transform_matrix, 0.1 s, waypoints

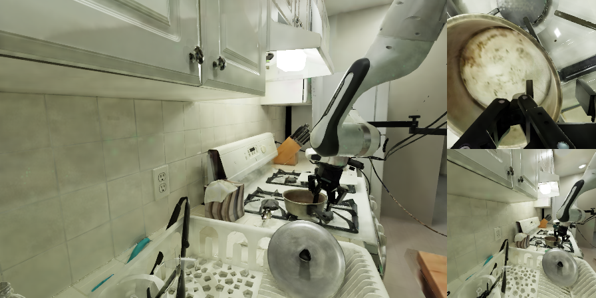R 408 -285 66, 14 -9 -99, -85 49 -17, 51. Camera 362 529 401, 47 -87 -17, -88 -48 -2
matrix: -0.503 -0.852 0.144 0.408 -0.865 0.495 -0.088 -0.285 0.003 -0.169 -0.986 0.066; gripper: 0.051

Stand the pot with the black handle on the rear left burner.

matrix: -0.512 -0.847 0.143 0.409 -0.859 0.504 -0.087 -0.285 0.002 -0.167 -0.986 0.064; gripper: 0.050
